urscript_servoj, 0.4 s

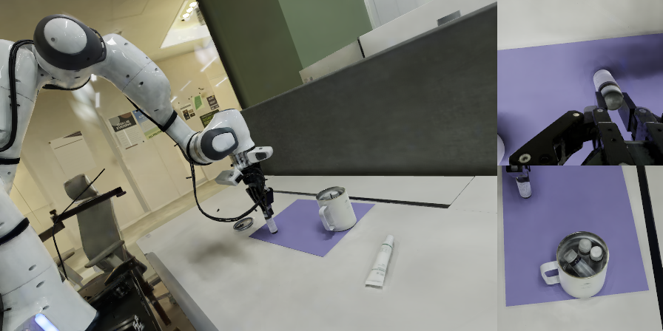R joints 4 39 0 -116 2 155 5, 585 38 78, 0 0 -100, 5 100 0, 20. Camera 180 -693 407, 48 86 -19, 77 -51 -39
servoj([0.0689, 0.6782, 0.0027, -2.0310, 0.0280, 2.7029, 0.0815])
rq_move(196)

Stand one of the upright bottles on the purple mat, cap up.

servoj([0.0690, 0.6754, 0.0026, -2.0327, 0.0292, 2.7014, 0.0771])
rq_move(129)
